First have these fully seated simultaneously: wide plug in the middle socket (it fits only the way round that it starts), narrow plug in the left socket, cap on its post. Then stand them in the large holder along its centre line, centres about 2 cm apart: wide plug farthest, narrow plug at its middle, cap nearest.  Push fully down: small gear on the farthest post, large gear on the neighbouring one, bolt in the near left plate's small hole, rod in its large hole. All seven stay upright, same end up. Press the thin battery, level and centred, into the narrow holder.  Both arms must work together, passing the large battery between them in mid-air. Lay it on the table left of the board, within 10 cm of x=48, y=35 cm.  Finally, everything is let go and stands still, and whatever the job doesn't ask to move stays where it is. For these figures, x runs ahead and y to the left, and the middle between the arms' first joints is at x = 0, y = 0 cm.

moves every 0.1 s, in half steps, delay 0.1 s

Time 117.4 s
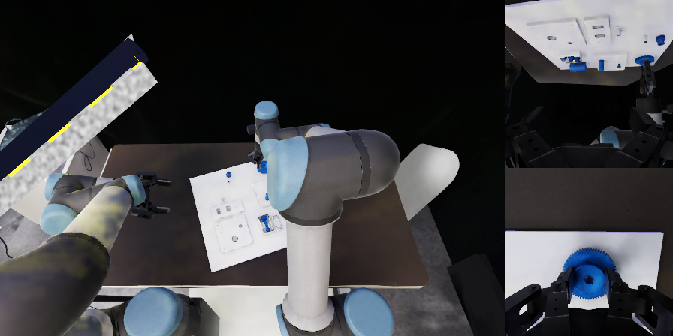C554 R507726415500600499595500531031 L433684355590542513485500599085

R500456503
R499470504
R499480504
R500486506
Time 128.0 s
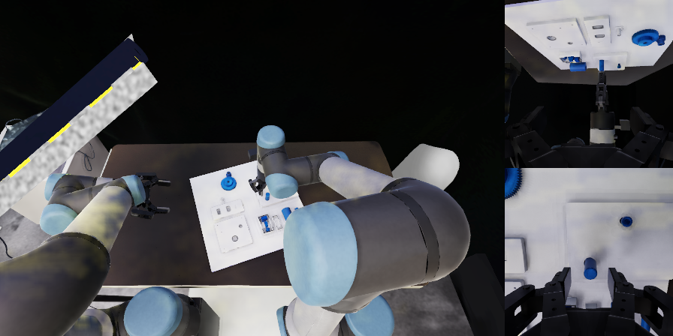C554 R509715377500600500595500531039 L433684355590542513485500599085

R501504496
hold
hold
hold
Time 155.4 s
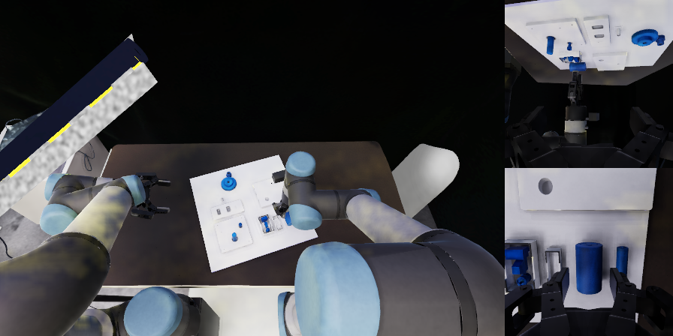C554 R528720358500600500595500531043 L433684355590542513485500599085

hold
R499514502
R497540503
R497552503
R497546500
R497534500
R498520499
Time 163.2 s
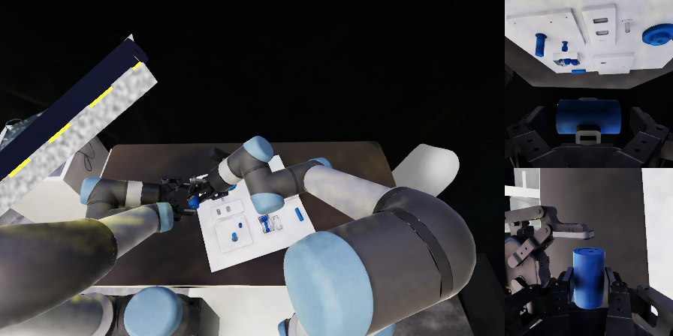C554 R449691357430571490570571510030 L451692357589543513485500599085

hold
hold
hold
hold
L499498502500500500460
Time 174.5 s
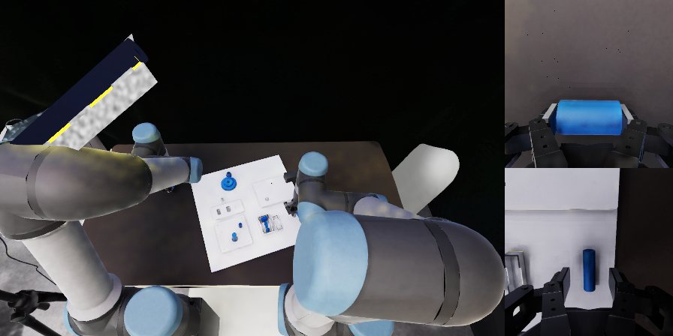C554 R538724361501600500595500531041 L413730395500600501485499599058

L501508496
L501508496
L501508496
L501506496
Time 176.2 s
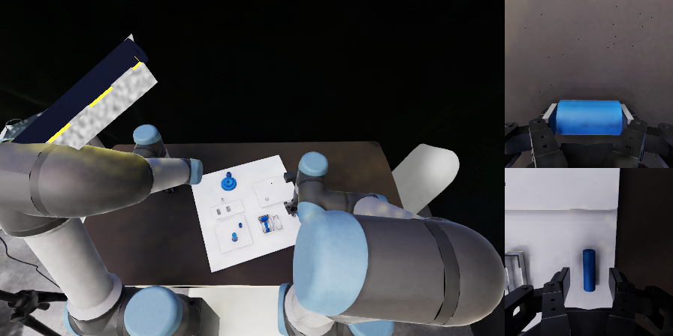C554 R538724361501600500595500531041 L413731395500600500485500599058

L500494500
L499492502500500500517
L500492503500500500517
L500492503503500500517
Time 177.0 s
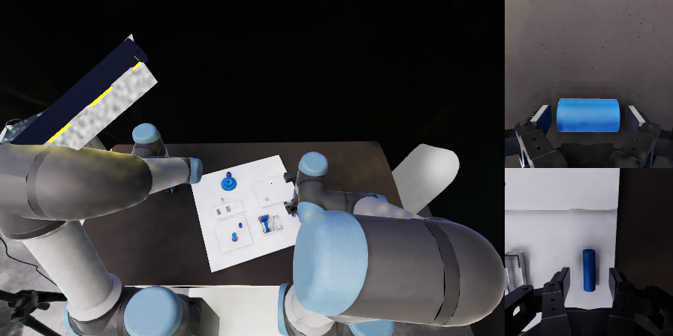C554 R538724361501600500595500531041 L413729395500600501485499599075

L500360497
L500386497
L500420497
L500456497
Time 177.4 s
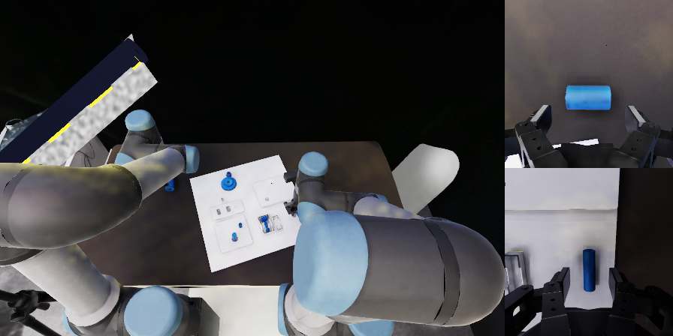C554 R538724361501600500595500531041 L413713395500600500485500599075

L500480500
L500494500
hold
L500508500
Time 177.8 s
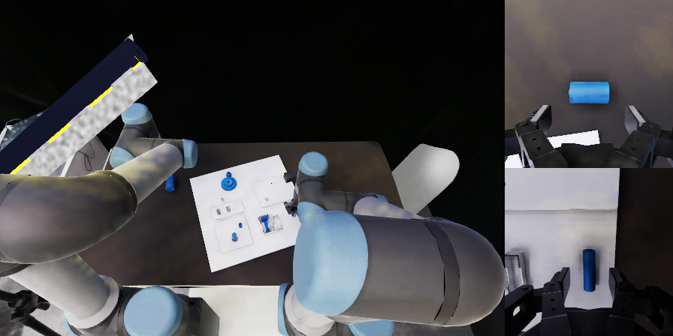C554 R538724361501600500595500531041 L413709394500600500485500599075

L500510500
L500510500
L500510500
L500508500
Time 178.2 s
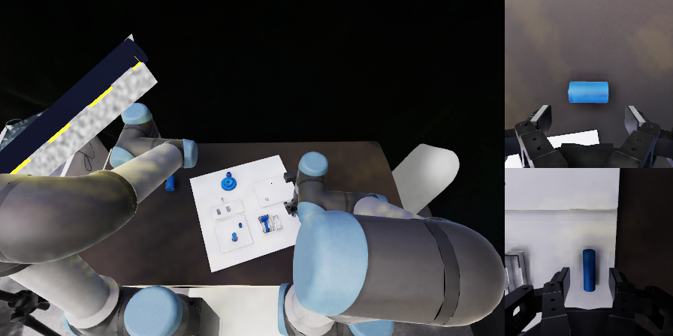C554 R538724361501600500595500531041 L413710395500600501485499599075

L498506499
hold
hold
hold
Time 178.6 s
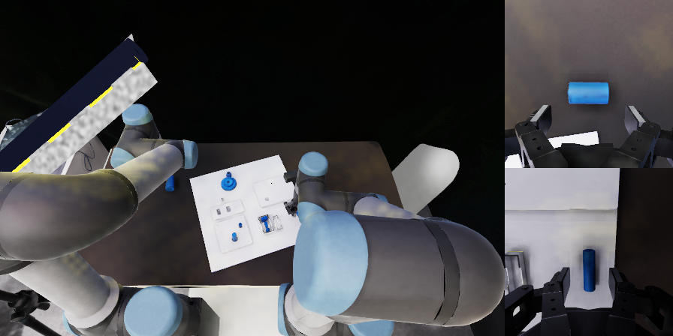C554 R538724361501600500595500531041 L413711395500600500485500599075

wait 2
R500506500
R499520502499496502500
R499526502
R499524502
R499518502
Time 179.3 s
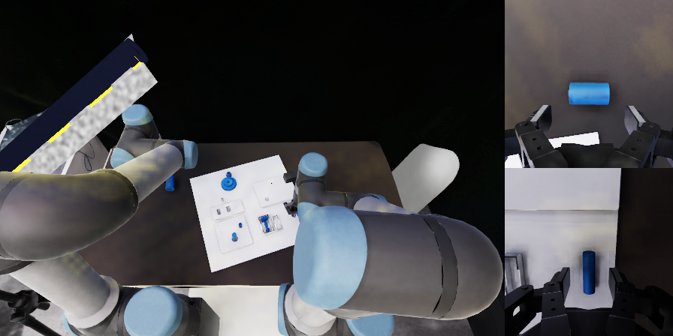C554 R538726361500600500595500532041 L413711395500600500485500599075

R500512500
R500508500
R498506499
R498504499
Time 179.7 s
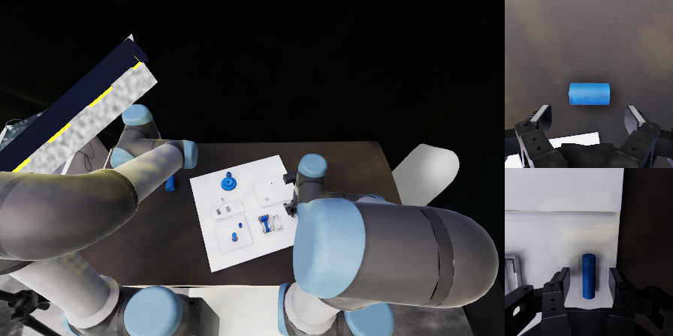C554 R537727361500600500594500533041 L413711394500600500485500599075

hold
hold
hold
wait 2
R500498500501500498460
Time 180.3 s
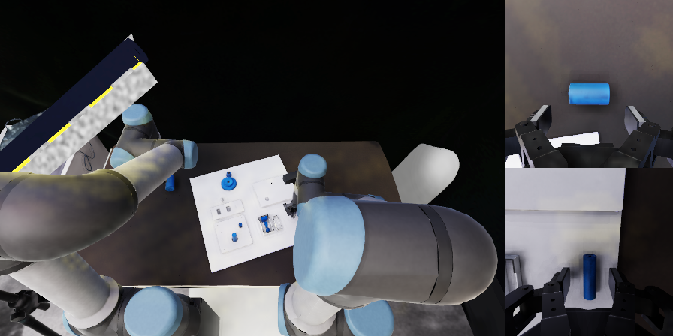C554 R537728361500600499594500533041 L413710394500600500485500599075

R500498500501500498460
R500498500501500498460
hold
R500498500502500501473
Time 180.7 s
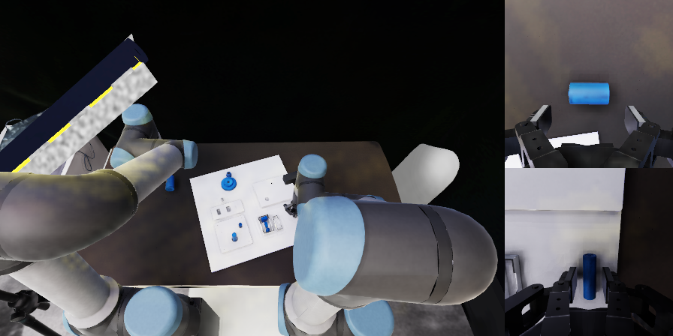C554 R537728361500600499595500533021 L413710395500600500485500599075

R500498500502500501486
R500498500500500500487
R502500501500500500487
R502486501
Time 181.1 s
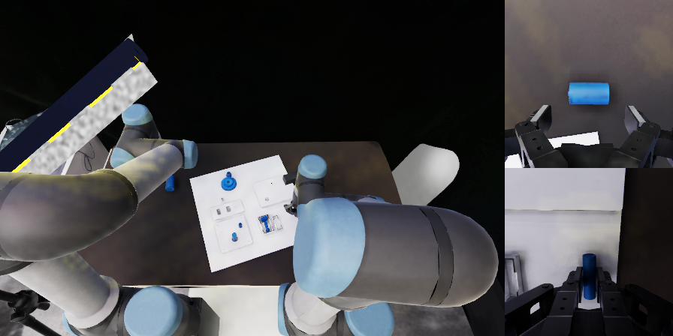C554 R537728361500600500595500533014 L413710395500600500485500599075

R502472501
R502472501
R502476501
R500484503
R502490504
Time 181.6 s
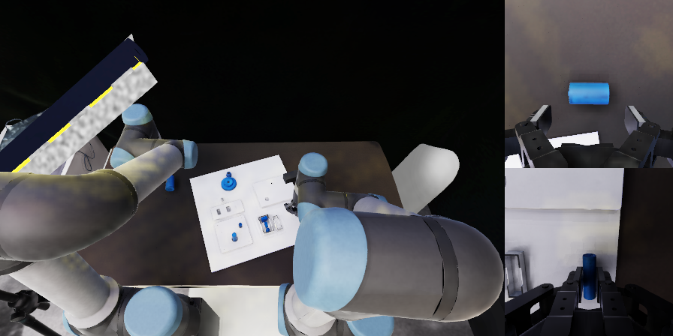C554 R537725361500600500595500533014 L413710395500600500485500599075

R502494504
R502496504
R502498504
hold
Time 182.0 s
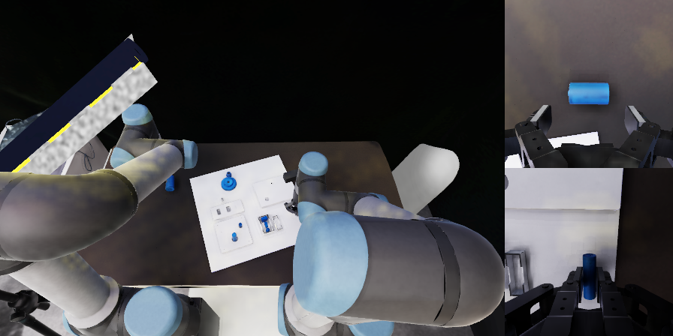C554 R537724361500600500595500533014 L413710395500600500485500599075

hold
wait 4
R474498491
R415488470
R360478445500504500490
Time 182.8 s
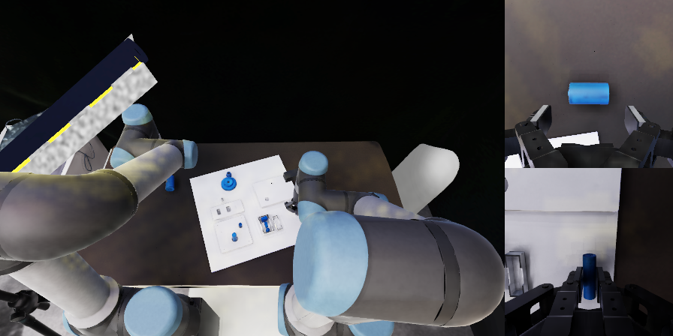C554 R537724361500600500595500533014 L413710395500600500485500599075

R347474436
R378478447
R417484462
R454490477
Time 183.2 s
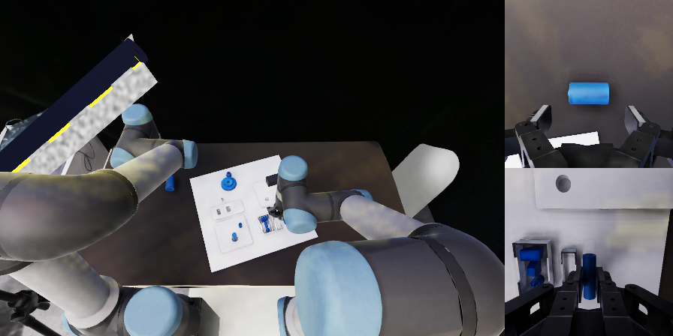C554 R521722355500600500595500531014 L413710395500600500485500599075

R476494488
R490496494
R494496498
R497498497
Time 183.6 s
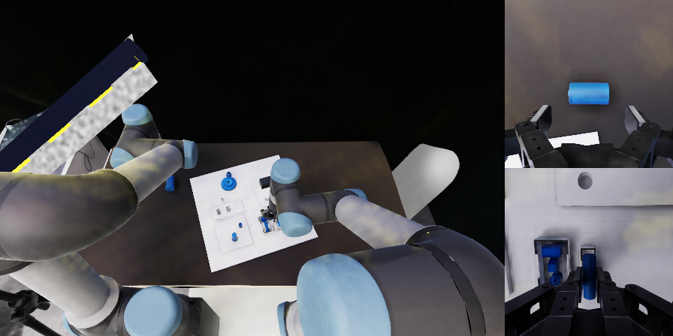C554 R517721353500600500595500531014 L413710395500600500485500599075

hold
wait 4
R500506500
R500512500
R500516500
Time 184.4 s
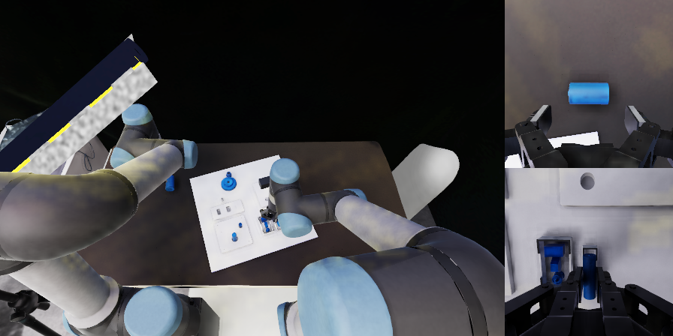C554 R517721353500600500595500531014 L413710395500600500485500599075

R501520498
R501522498
R501518498
R501514496
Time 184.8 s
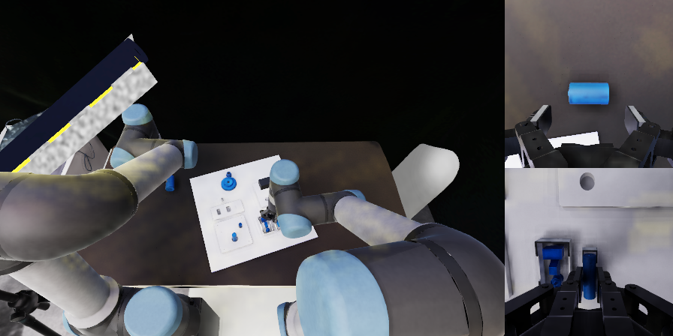C554 R517722353500600500595500531014 L413710395500600500485500599075

R501510496
R501508496
R501508496
R501508498
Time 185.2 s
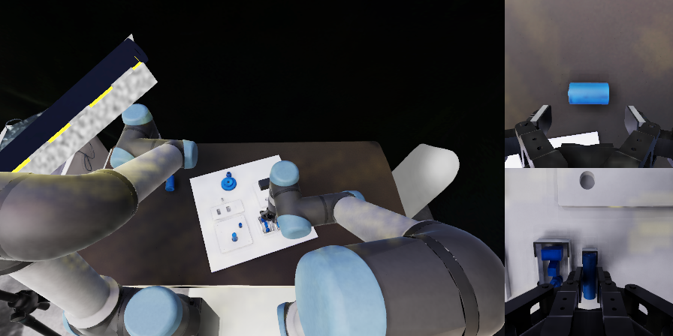C554 R517723353500600500595500531014 L413710395500600500485500599075

R501508498
R501506498
R501504498
R501504498
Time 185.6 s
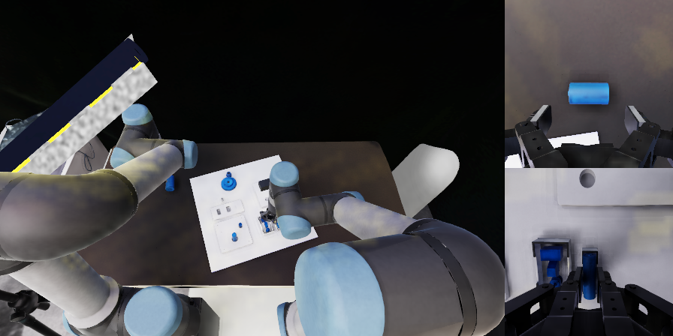C554 R517724353500600500595500531014 L413710395500600500485500599075

hold
R500504500
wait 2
R500502500
R500502500
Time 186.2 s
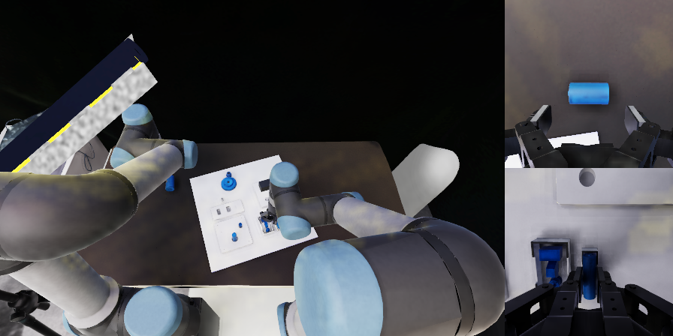C554 R517725353500600500595500531014 L413710395500600500485500599075

R500504500
hold
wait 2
R500502500
hold
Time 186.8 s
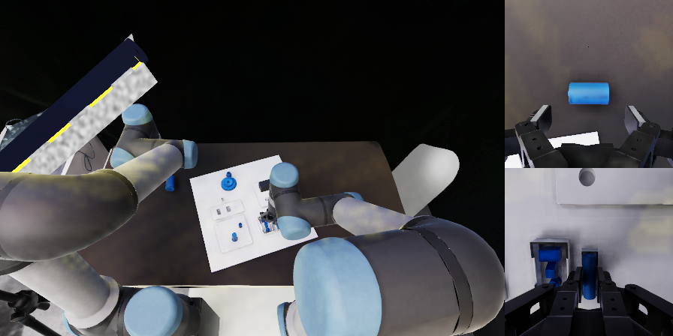C554 R517725353500600500595500531014 L413710395500600500485500599075

hold
R500500500500500500514
R500500500500500500505
R500500500500500500505
R500500500500500500505
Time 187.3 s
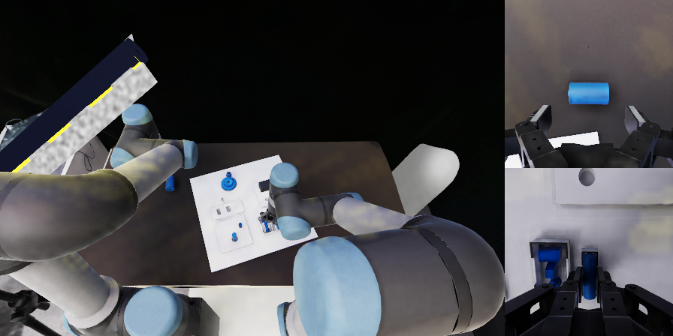C554 R517725353500600500595500531017 L413710395500600500485500599075

R500494500
R500490500
R500484500
R499480502
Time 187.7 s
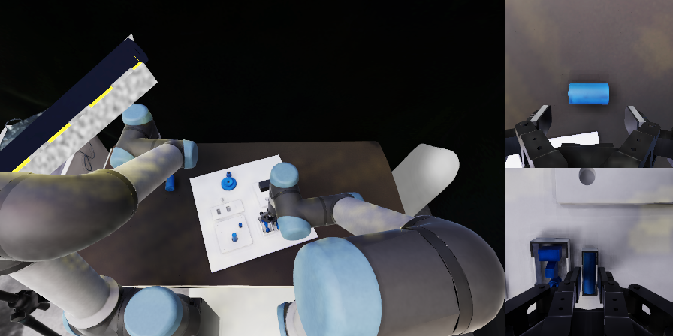C554 R517725352500600500595500531019 L413710395500600500485500599075

R500482503
R499486504
R499490504502500501482
R499492504502500501482
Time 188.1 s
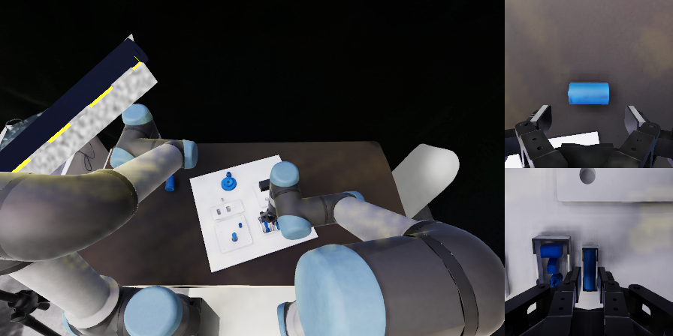C554 R517724352500600499595500531019 L413710395500600500485500599075

R499492504502500501482
R499494504
R499494504500500500494
R499496504
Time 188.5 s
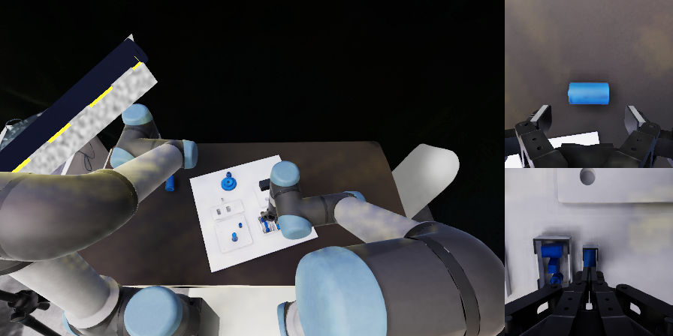C554 R517723352500600500595500531001 L413710395500600500485500599075

R500498503
hold
hold
hold
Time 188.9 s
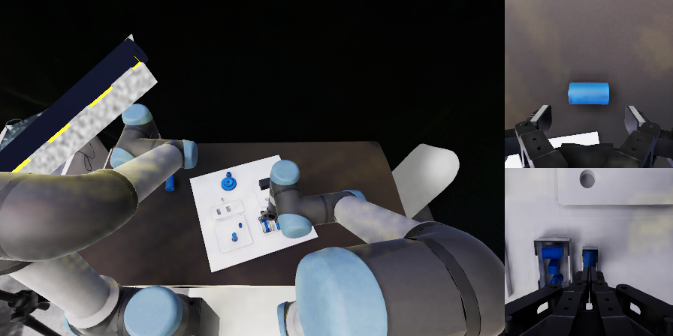C554 R517723353500600500595500531001 L413710395500600500485500599075

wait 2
R500504500
R500506500
R500508500
R500510500
R500510500
R500510497
R500510497
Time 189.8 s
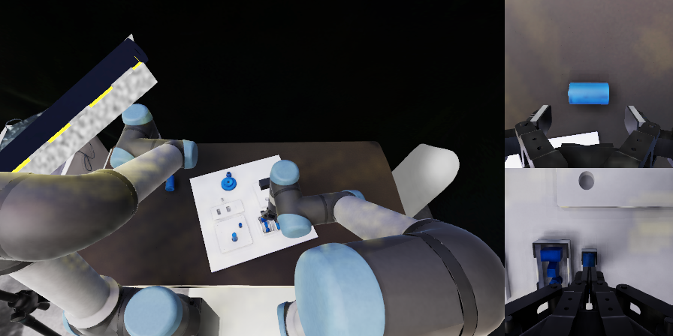C554 R517723353500600500595500531001 L413710395500600500485500599075

R501510496
R501508496
R501508496
R501506496
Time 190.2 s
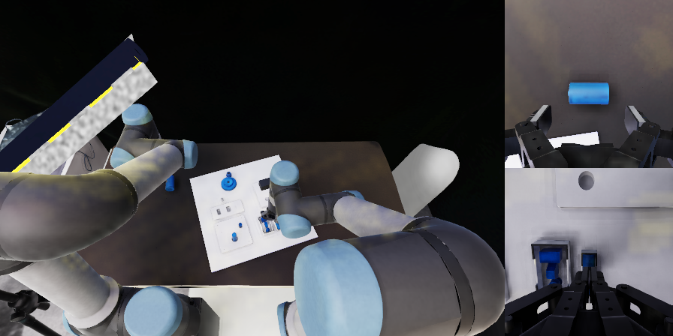C554 R517724354500600500595500531001 L413710395500600500485500599075

R501506496
R501506496
R500506497
R500504497
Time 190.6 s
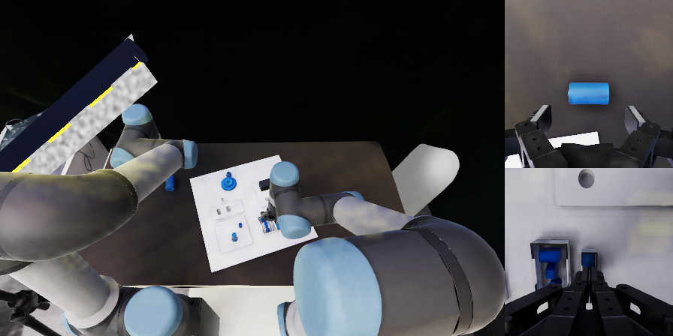C554 R517725353500600500595500531001 L413710395500600500485500599075

R500504500
hold
hold
hold
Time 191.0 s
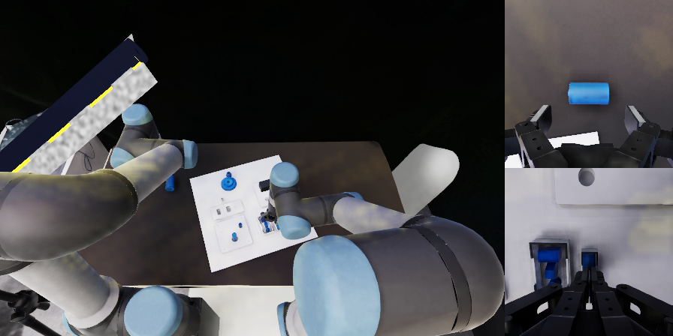C554 R517725353500600499595500531001 L413710395500600500485500599075

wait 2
R500498500
R501496498
R500494497
R500494497
R501496498
R500456500
R500416500
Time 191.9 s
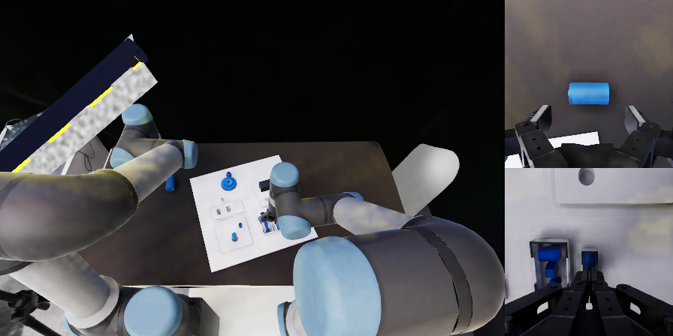C554 R517725353500600499595500531001 L413710395500600500485500599075

R499388502502500501540
R500372503503500500540
R500368503503500500540
R500368503503500500540
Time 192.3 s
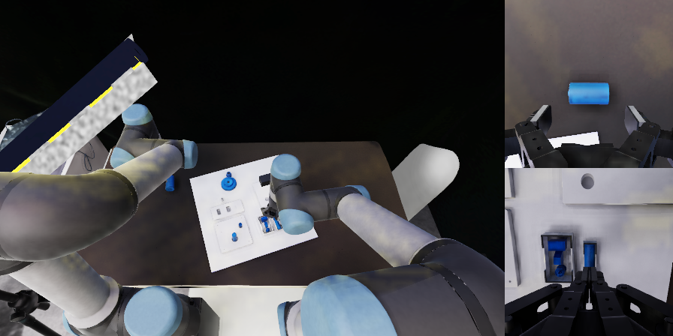C554 R517714352500600499595500531008 L413710395500600500485500599075

R499398502502500501535
R499428502502500501522
R497456503502500501509
R499476504500500500509
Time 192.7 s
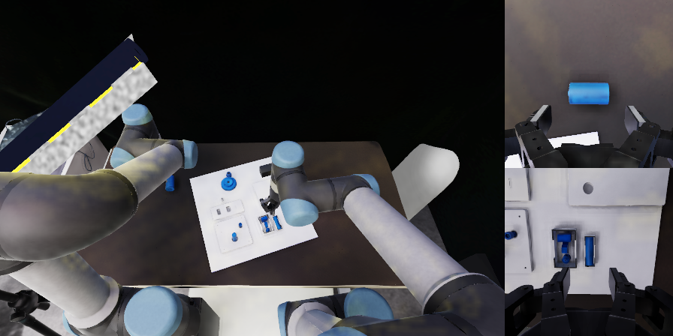C554 R517702352500600499595500531045 L413710395500600500485500599075

R499486504
R499490504
R499492504
R497496503
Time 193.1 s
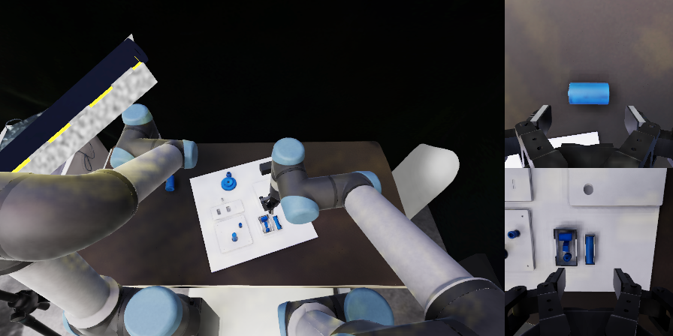C554 R517700353500600499595500531050 L413710395500600500485500599075

R499498502
hold
hold
hold
